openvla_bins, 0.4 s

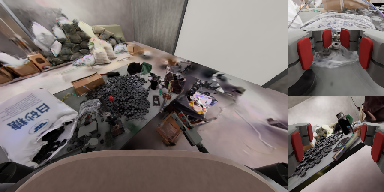R 316 169 767, -39 -75 53, 77 6 64, 106. L -598 209 881, -48 -47 74, 87 -35 34, 21. Base. Camera 823, -1 -66 -75

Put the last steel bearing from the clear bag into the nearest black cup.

128 128 128 128 128 128 255 130 119 116 128 129 128 50 128 128 128
